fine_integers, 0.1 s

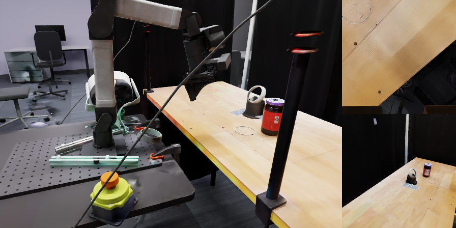R 311 -6 155, 25 -2 -97, -62 -77 -14, 8. Camera 8 -718 398, 28 89 -37, 95 -30 0
31080,-565,15470,-28711,10347,-3746,783

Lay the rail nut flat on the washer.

39004,-1382,17797,-25081,14245,-4842,238
